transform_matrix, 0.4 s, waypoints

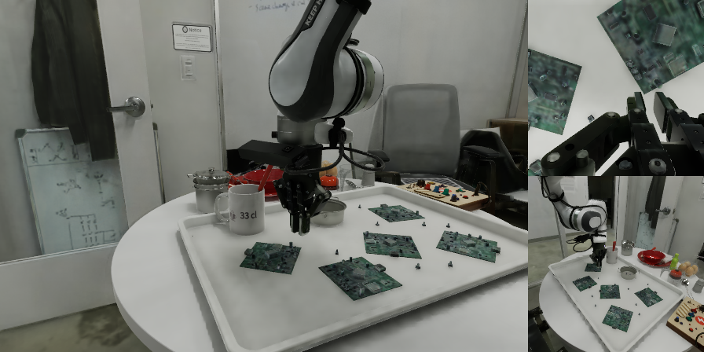R 583 163 56, 0 0 -100, 98 19 0, 13. Camera 129 497 305, 84 -47 -25, -49 -87 -2
matrix: -0.192 0.981 0.001 0.583 0.981 0.192 0.002 0.163 0.002 0.002 -1.000 0.056; gripper: 0.013

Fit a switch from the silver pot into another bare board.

matrix: -0.193 0.981 -0.011 0.577 0.981 0.193 -0.004 0.160 -0.002 -0.011 -1.000 0.061
